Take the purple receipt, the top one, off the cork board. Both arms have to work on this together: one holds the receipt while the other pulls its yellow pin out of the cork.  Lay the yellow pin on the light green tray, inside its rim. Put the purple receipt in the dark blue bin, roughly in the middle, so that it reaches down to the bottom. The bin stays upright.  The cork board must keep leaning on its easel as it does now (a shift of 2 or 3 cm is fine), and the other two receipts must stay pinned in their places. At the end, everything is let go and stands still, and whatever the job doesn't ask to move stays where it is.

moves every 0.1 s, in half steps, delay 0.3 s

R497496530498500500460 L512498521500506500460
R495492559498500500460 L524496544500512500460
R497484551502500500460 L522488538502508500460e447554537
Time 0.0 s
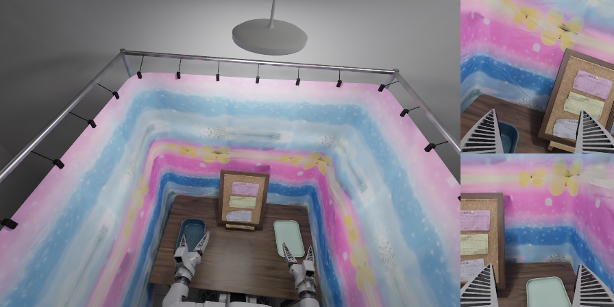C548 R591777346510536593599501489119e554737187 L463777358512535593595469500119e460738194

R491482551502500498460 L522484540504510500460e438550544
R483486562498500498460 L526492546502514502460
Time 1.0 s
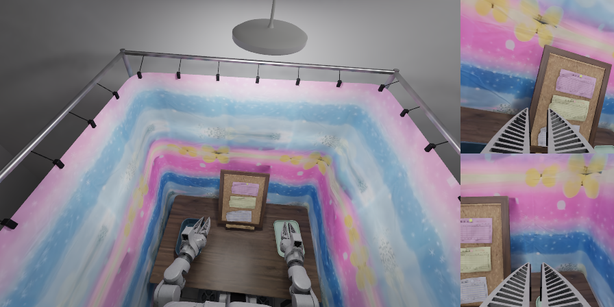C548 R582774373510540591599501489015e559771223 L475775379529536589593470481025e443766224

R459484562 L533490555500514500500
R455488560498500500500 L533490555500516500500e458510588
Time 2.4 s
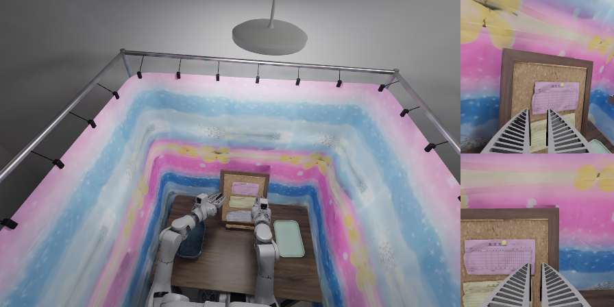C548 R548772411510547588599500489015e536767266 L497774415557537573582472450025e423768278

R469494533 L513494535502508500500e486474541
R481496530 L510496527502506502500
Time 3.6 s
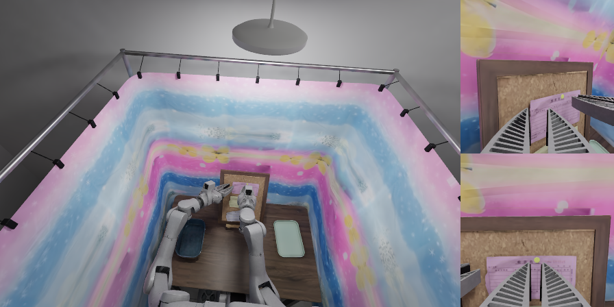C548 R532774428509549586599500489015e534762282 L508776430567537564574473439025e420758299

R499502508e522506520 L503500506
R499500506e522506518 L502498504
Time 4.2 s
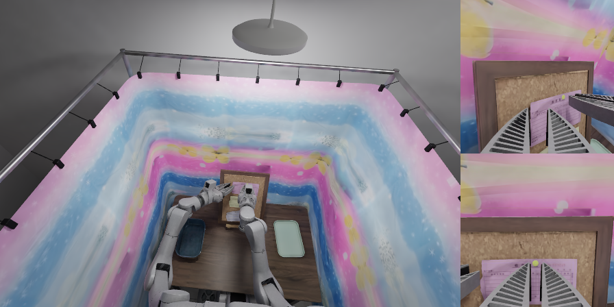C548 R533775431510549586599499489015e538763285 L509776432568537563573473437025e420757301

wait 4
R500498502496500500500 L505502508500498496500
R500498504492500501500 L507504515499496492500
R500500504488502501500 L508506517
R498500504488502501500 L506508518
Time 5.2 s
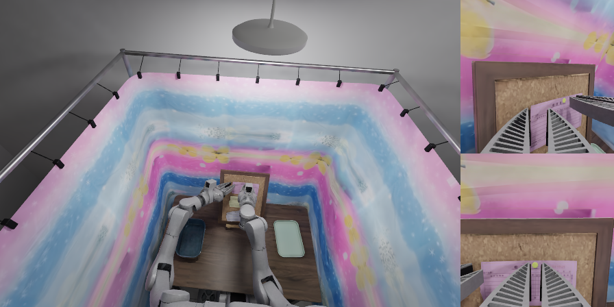C548 R533775431510552585599499488015e537761288 L510777434568535564573471438025e422758302

R507498507490502497500 L509502505
R499496506492500499500 L510500503
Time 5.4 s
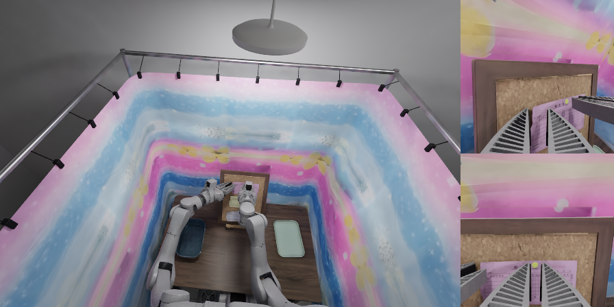C548 R533775432510555583599500488015e535758291 L511778435568535564573471439025e423758303

R498500502492500501500 L510500499500504498500
R502498502494500501500 L508500499500506498500
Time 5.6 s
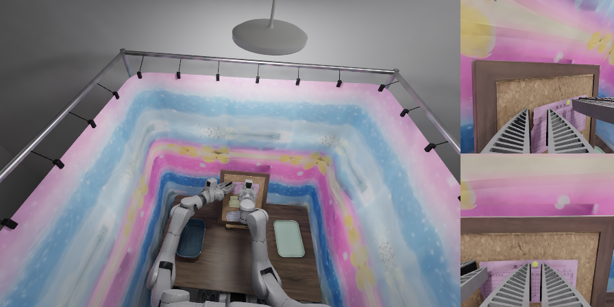C548 R533775432511559580599498487015e536756295 L511778436568535564573471438025e423758304

L510496495499512494500
L509494493501518490500
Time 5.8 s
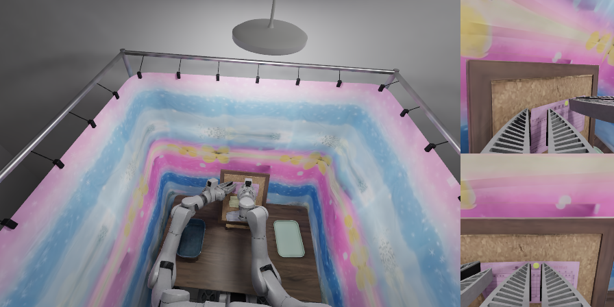C548 R533775433511561578599498487015e535754297 L513778436569535564573470438025e424758304

L508494495495522488500
R500504498 L508496497489524487500
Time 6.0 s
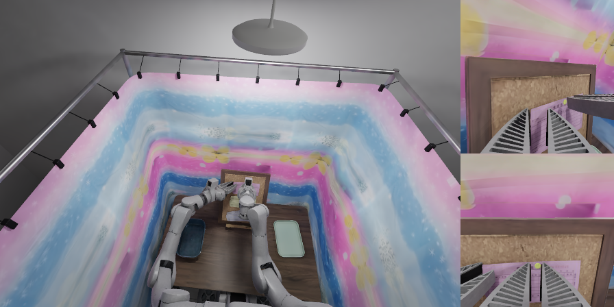C548 R533775433511562578599498487015e535753298 L514778436571534561570469436025e423757305

L505492506483520486495
L501496512479516488495
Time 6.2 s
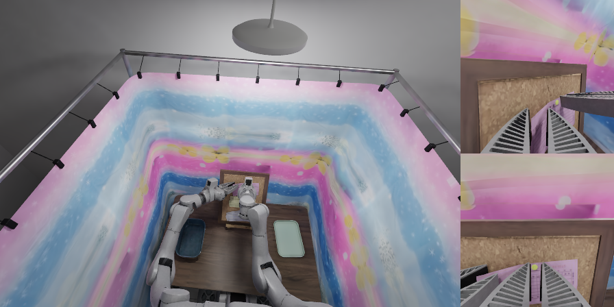C548 R533775433511562578599498487015e535753299 L516778434577532555564466431025e422755307

L501494510481512492495
L499494512481508494495
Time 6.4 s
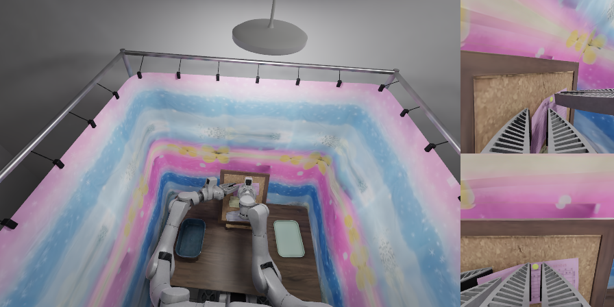C548 R533775433511562577599498488015e535753299 L517779433583530547556460427024e422750313

L499500510477508494495
L499498510479508494495
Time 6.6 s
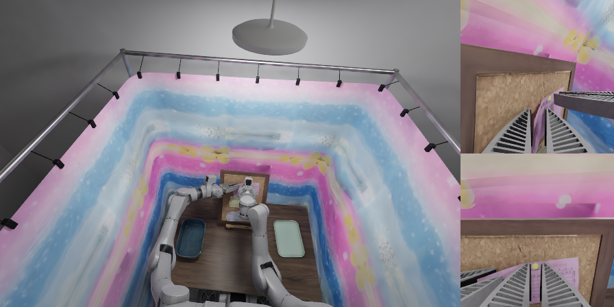C548 R533775433511563577599498488015e535752299 L518779434587530540550452428020e424745318

L499492510492502497495
L499490508498500498495
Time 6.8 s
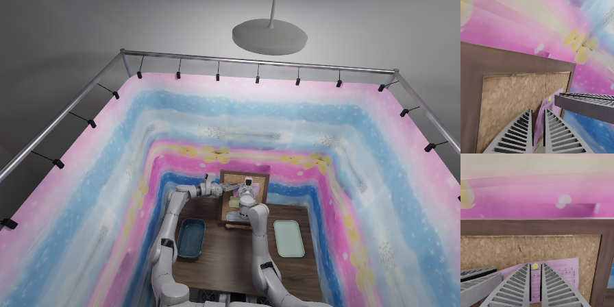C548 R533775433511563577599498488015e535752299 L518780434589531534546446430016e425740323

L500498502500500500495
L500498500500500500495
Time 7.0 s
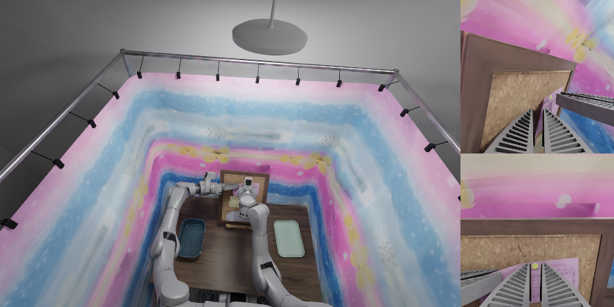C548 R533775433511563577599498488015e535752299 L518780435590532530544441432012e427736328

hold
hold
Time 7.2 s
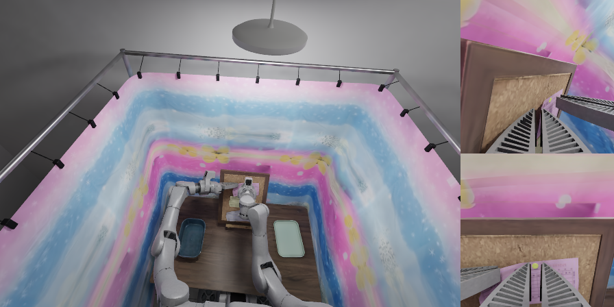C548 R533775433511563577599498488015e535752299 L517779435590532530543440432005e428735329

hold
hold
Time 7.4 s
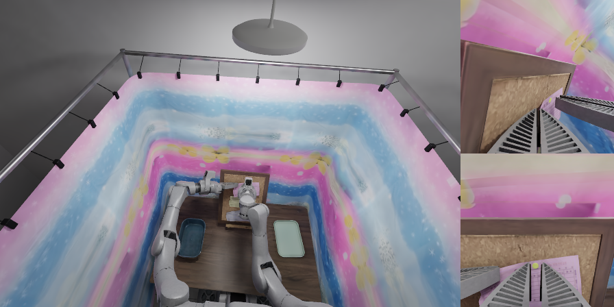C548 R533775433511563577599498488015e535752299 L518779435590531530543441432001e428735329

hold
hold
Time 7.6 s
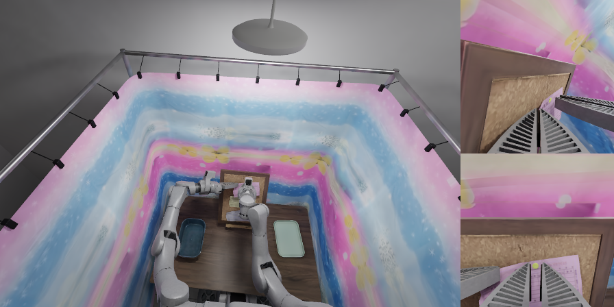C548 R533775433511563577599498488015e535752299 L518779435590531530543441432001e428735329

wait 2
R501506508
R499514514
R501512516
R503506514
R501502510
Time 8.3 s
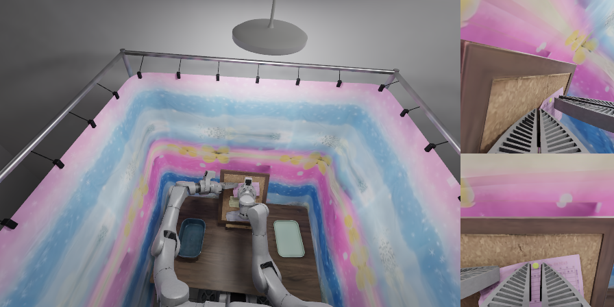C548 R533776433511563577599498488015e536752299 L518779435590532530543441432001e428735329

R501500508
R501500506
